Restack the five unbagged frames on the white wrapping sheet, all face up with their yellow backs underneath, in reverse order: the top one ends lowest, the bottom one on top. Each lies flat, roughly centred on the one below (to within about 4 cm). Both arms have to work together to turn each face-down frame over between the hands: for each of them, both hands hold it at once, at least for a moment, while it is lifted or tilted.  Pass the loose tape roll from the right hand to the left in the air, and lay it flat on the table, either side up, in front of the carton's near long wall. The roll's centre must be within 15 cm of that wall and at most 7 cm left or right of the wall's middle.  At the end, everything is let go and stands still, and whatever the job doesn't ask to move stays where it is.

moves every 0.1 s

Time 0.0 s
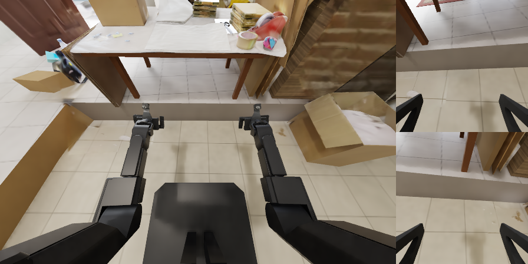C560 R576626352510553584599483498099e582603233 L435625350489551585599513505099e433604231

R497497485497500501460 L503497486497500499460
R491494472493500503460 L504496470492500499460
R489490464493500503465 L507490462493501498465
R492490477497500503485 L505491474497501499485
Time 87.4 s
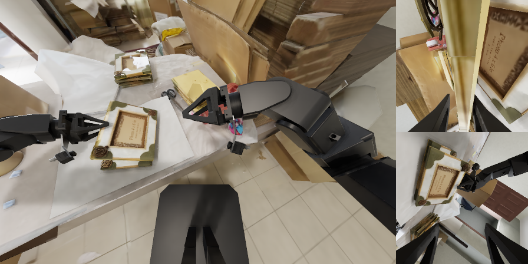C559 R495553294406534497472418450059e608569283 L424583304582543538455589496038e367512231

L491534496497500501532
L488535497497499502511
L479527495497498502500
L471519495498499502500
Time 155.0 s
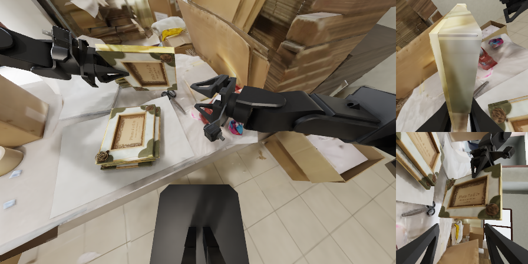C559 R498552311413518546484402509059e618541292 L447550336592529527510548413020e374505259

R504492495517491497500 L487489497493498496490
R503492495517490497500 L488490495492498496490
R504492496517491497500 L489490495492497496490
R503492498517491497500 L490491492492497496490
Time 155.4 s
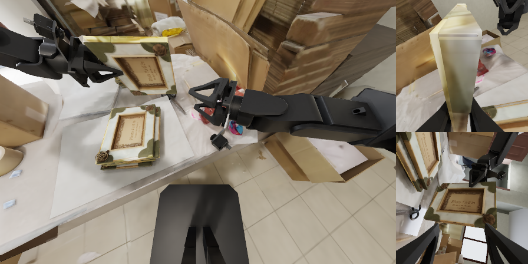C559 R497550306407511534482403483059e620540290 L445547332594526523513535407020e374505257

R503493499518491496500 L490492490491498497490
R504493500518492496500 L492493488491498498490
R505495502517493497500e506493495 L494493488491498497490
R504495502517492497500e506494496 L495493484490498497490
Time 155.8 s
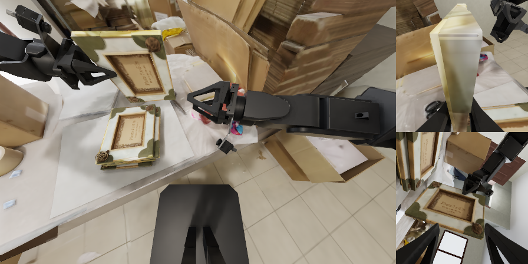C559 R497548302402507521485411456059e621538290 L444545326595525520515519403020e373504254

R504496502517492496500 L497494482490498498490
R504496503517493496500 L499494479491499498490
R504496503517493497500 L501494478490500498490
R502494505518493498500 L501495478490500498490
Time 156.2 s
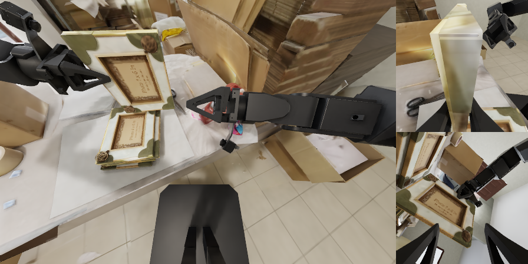C559 R496548298400506507491425435059e621537290 L444544319595526517517503401020e371503249

R500496507517493498500 L501494479490500498490
R496496509518492499500 L501495477490500498490
R492496511518492501500 L502495477490499498490
R488497514517492503500 L502495477489499498490
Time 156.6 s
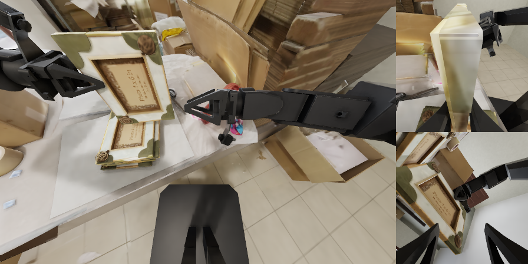C559 R494547297400503494504443418059e618537293 L445543310596526513517486403020e370503244

R487498516517492503500 L502496476490500498490
R486499518517493503500 L502495477490500498490
R485497519518493504500 L502495477490500498490
R479495515511497502500 L502496481492500498490
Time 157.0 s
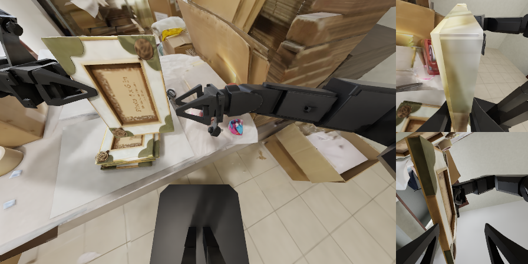C559 R487549299402500480518461410059e610539299 L446542302596525509517471406020e369504238

R477494514504502500500e480505512 L501497486494500498490
R481490504503501501500e485505509 L501497490497500499490
R485490504502502502500 L500497495e498506492
R488496503 L500497497e498505494
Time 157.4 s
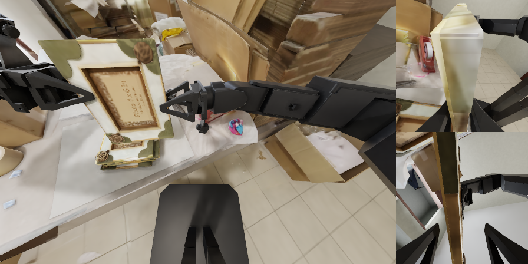C559 R479548300402500481517463409059e602541303 L446542299596525508516466407020e368505235

R490495502 L500498499
R492495502 L499497500
R494495504 L499496500
R494496504 L499496500
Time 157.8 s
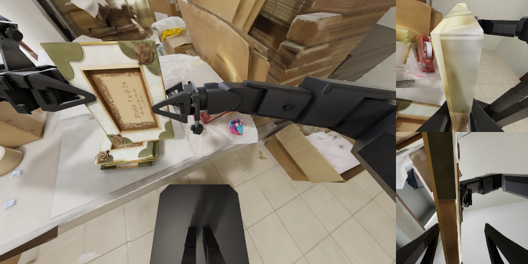C559 R475548299402500481518463409059e599542304 L446542299596525508516466408020e368506235

R494496504 L499497499
R494497505 L500497499
R496497505 L500498500
R499497506502501500460
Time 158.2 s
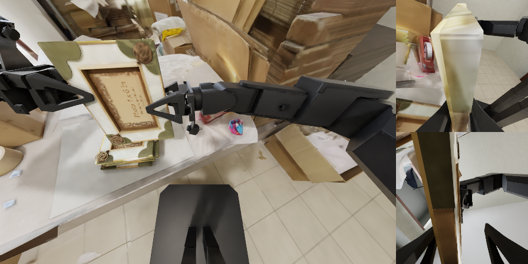C559 R472547298402499481518463409052e597543305 L446542298597525508517466407020e368506235

R501497506502501500460
R502498507502501500462
R502496504502500500483 L499499502
R502496503501501500488 L499499502
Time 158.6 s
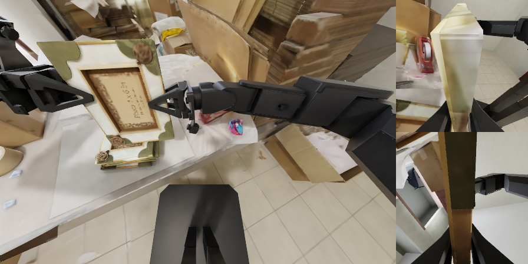C559 R472548300402500482517463408020e597543306 L447542298597525507516466407020e368506235

R501495502501500500488 L499499502
R501497502501500500488 L499499502
R501497503
R501497502
R501497501
R500497501
R500497501
R500498501
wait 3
L500500500499500500540
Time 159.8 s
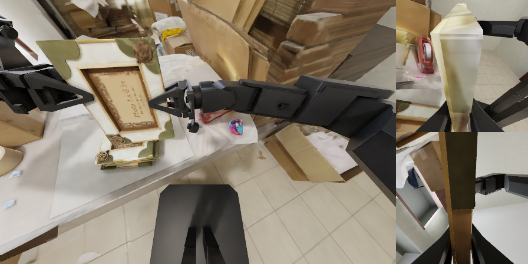C559 R472548300402500482517464408020e597543306 L447541298597524508516466407024e368506235

L500500500499500500540
L500502499500500500532
L500502499500500501511
L499503499
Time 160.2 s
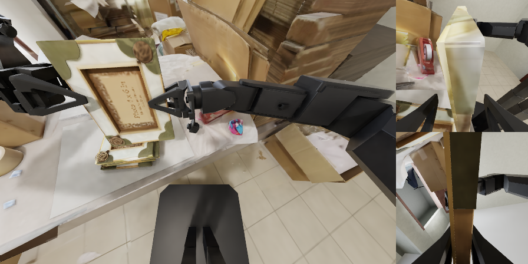C559 R472548300402500482517464408020e597543306 L447541298597524508516466407059e368506235

L500501499
hold
hold
L485497498
L471493497
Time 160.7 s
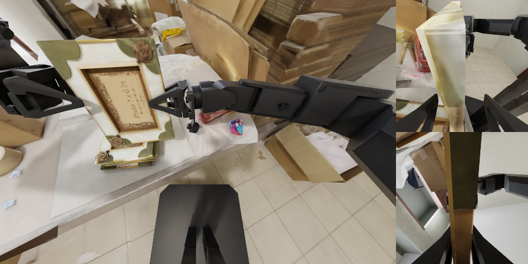C559 R472548300402500482517464408020e597543306 L444540296597525505514466407059e368506233

L464490504500496499500
R497502502493502497490 L467491505504497501500
R494505503486503493490 L471490503508499503500
R493507500485502492490 L478489505513498505500
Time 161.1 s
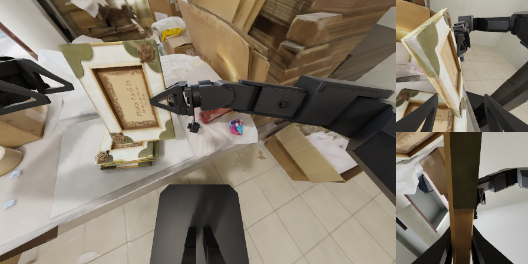C559 R472550304401505488508451413020e596543306 L433537296596527508515473405059e367507228

R491505495485501493490 L485488505516498506500
R490506493485501493490 L490488502517500507500
R491506493485500493490 L491488502517500507500
R490506493484500493490 L491485502517500506500
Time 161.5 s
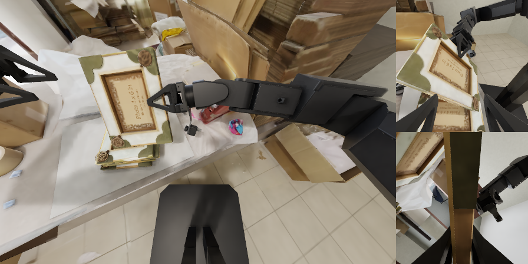C559 R469553305401514491497431427020e593542307 L429534296593535514516497401059e367507223

R489505495485501493490 L491487502517500507500
R488504494485501493490 L492486501517500506500
R487502495485501494490 L493487500517501506500
R486500496485501494490 L494486499517501506500
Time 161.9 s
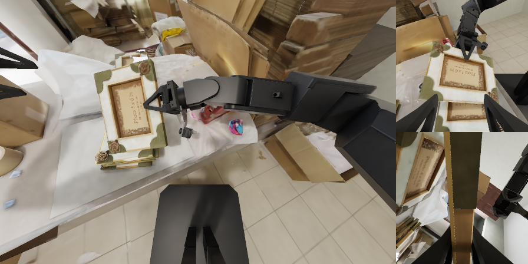C559 R465557305403523491485417446020e589542309 L424531297589540523515522404059e367509218

R485501499485502494490 L496486497517502507500
R484502501486502494490 L500491496510502504500
R483503504485503493490 L503494497503501500500
R483503504485503493490 L504498497
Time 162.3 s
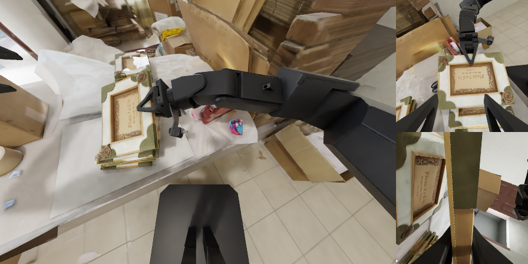C559 R459560304406532488473409468020e582542311 L423528297587542527513534407059e368510215

R482502504486503494490 L504498497
R483503504485503494490 L504498497
R483504505485503494490 L503498498
R486508505489503495490 L502499499
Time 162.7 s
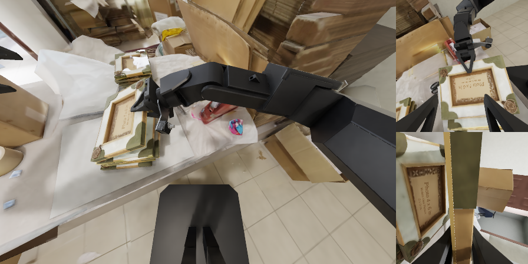C559 R454563305409539485462408488020e575543313 L424528297587542527512534407059e368510215

R488513504492503497490e486512499
R494520502494501499490e493517496
R496526498496500501490
R499531497498500499540
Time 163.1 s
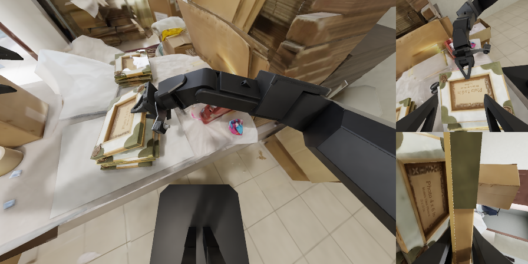C559 R451569307409539486462408493024e572547312 L424528296587542526512534407059e368510215

R502533496498499498540
R507529497498499499531
R512528498498500498511
R523522500498500498500
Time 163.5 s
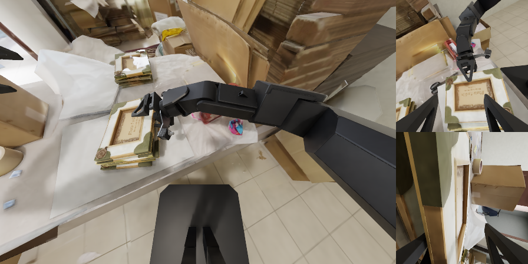C559 R453576307409539485462408494059e574551310 L424528296587542526512534407059e368510215

R530515501
R533507502
R530500497
R521484494
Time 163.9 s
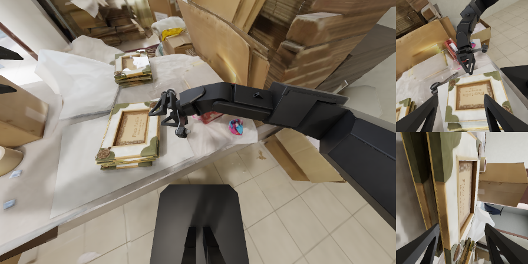C559 R465578310410540485460408495059e584549308 L424528296587542526512534407059e368510215

R515471495
R509465497
R512466494
R516472490
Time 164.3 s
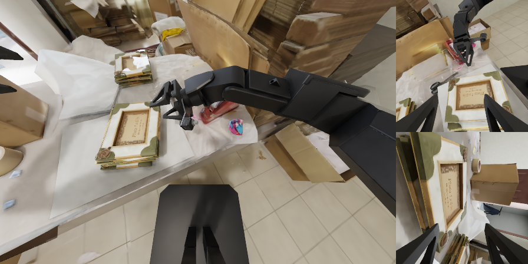C559 R470566309410540485460408496059e589543308 L424528296587542526512534407059e368510215

R517471489
R510480491
R510486491
R511489490
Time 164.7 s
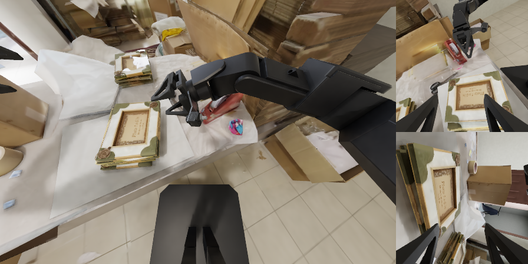C559 R474558307409540484461408495059e594539308 L424528296587542526512534407059e368510215

R512486492
R509487493
R507491492
R506494493
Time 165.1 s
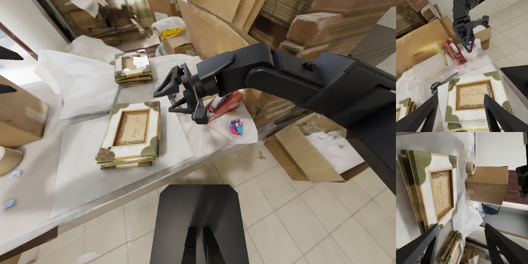C559 R477554306409539485461408495059e597537307 L424528296587542526512534407059e368510215

R506494494
R506494494
R506494495
R506495495
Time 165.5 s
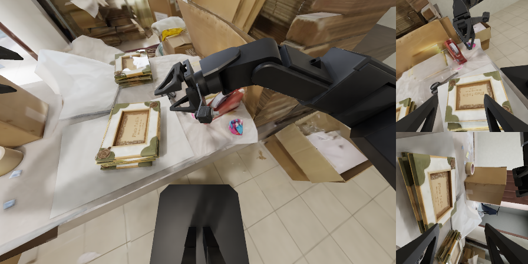C559 R479552305409539485461408495059e598535307 L424528296587542526512534407059e368510215

R504497496
R503499497
R502500497
R502500496
R502500496
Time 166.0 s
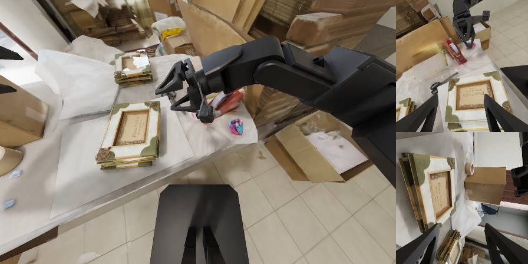C559 R479551305409539485461408495059e599535306 L424528296587542526512534407059e368510215

R501500497
R501500498
hold
hold
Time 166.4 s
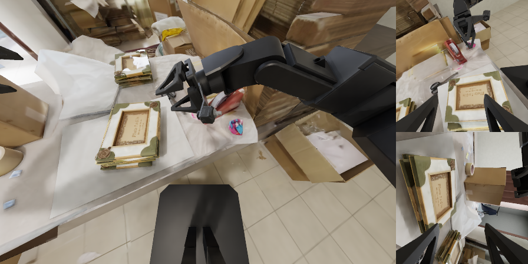C559 R480551304409539484461408495059e599535306 L424528296587542526512534407059e368510215

hold
hold
hold
hold
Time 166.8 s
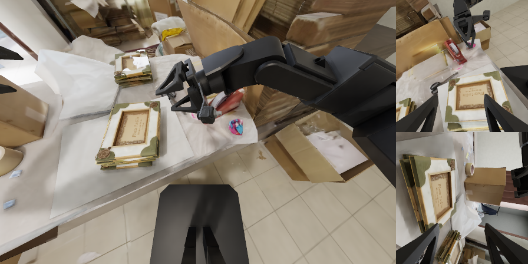C559 R480551304409539484461408495059e599535306 L424528296587542526512534407059e368510215

hold
hold
hold
hold
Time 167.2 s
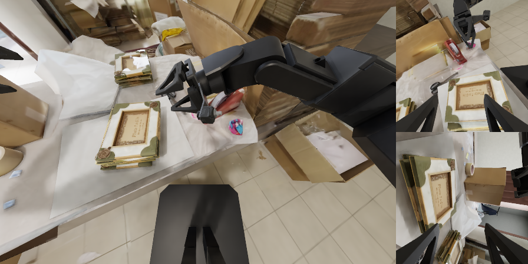C559 R480551304409539484461408495059e599535306 L424528296587542526512534407059e368510215

done
